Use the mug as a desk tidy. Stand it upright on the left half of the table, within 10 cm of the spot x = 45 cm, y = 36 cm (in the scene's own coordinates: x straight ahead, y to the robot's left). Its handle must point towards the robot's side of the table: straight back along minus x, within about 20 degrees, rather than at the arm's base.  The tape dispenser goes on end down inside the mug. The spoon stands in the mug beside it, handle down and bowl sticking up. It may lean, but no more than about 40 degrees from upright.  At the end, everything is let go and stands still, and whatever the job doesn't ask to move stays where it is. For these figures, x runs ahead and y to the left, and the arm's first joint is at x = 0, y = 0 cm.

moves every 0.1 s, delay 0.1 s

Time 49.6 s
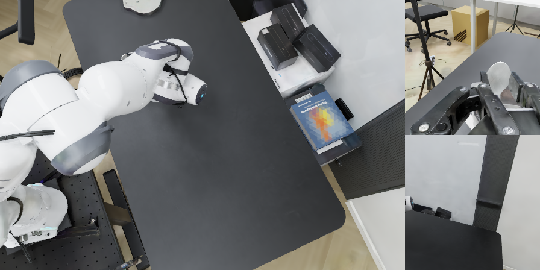C572 R435740399422531554557500582030e438629300

R499498500
R499498500
R499498500
R499498500
R499498500
R499498500
R499498499
R499498499
R499498499
R499499499
R499499499
R499499499
R499499499499500500514
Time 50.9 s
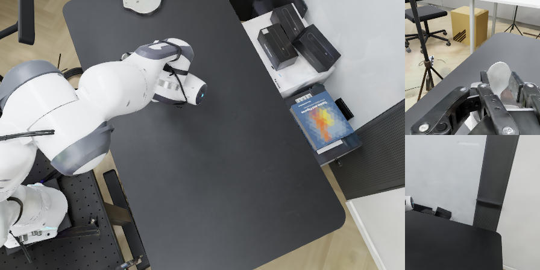C572 R436740400422531555557500582030e438629300

R499499499499500500513
R499499499499500500513
R499499499499500500513
R499499499499500500505
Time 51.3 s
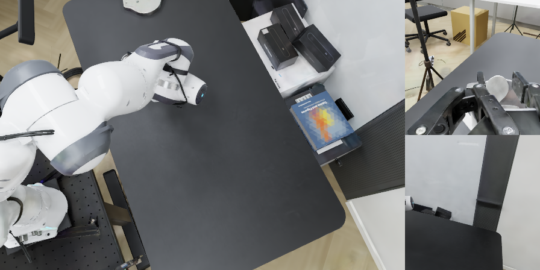C572 R435739400422531555557500582041e438629300

hold
hold
hold
hold
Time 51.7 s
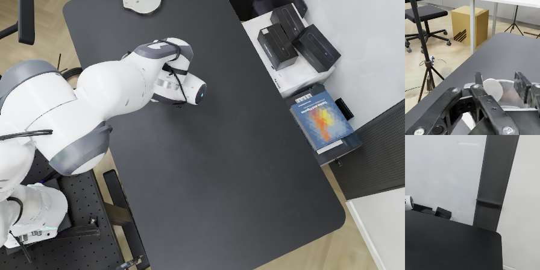C572 R435739399422531554557500582043e438629300

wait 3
R500496500
R500491500
R503478498499500498500
R505467497498500497500
R513457490493500490540
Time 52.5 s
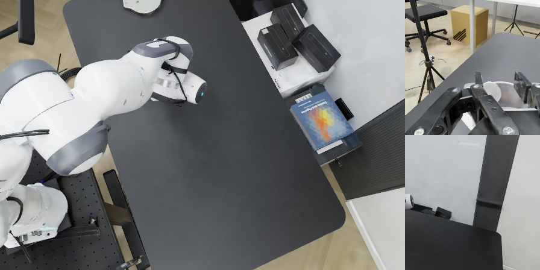C572 R436737400423532554558500582043e436626299

R520452484489499484540
R534457472481499473540
R545464463474499464533
R546474461473499462524
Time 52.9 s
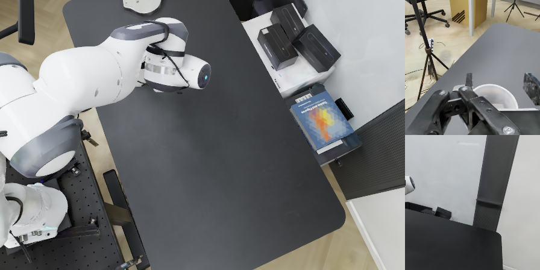C572 R444724396429551549558500582068e427615296

R543481463475500464515
R532491471481500472506
R523500477486500480500
R514507484491499489500
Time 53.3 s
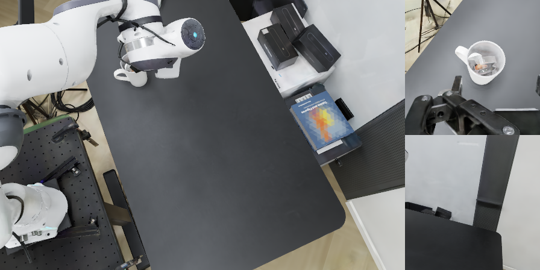C572 R457716387453581534558500582088e412604293

R509510489495499494500
R507510494497499497500
R505509496498499498500
R504507497
